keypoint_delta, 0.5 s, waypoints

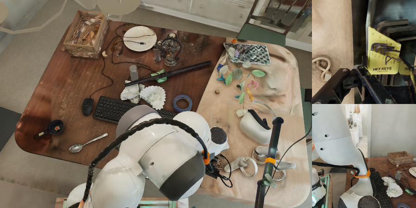R 223 1096 252, -2 100 -2, -91 -1 42, 48. Camera 1130, 1 89 45, 100 -1 0

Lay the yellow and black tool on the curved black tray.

R501502501519499499488500512
